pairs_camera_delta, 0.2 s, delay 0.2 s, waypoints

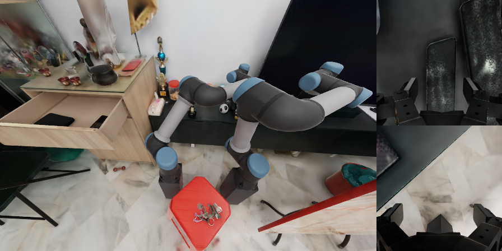R 687 -87 804, 0 66 75, 70 54 -47, 85. L 409 -232 1115, -2 69 72, 96 21 -18, 56. Camera 1277, 1 -68 -73

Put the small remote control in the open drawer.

R: position x=+0 y=+0 z=+0 | L: position x=-3 y=+1 z=-10 rotation rx=-0.3 ry=+0.0 rz=+0.0 grip=+1
